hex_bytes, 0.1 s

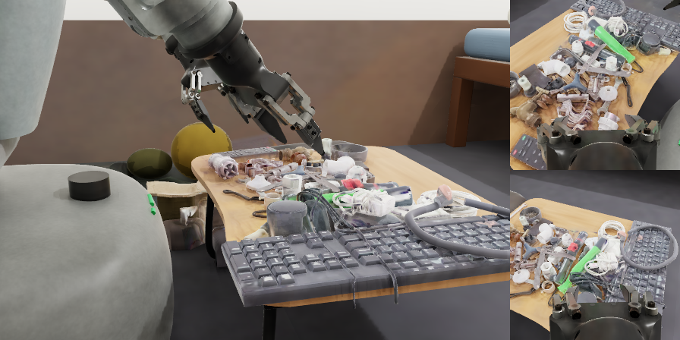R 55 151 606, 54 74 42, 61 1 -79, 66. L -44 195 919, 49 79 -38, -63 2 -78, 90. Camera 289, 0 29 96, 100 0 0

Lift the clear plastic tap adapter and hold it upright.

8007E282A80F7E17EC62880D81780B7ED7B38371CB
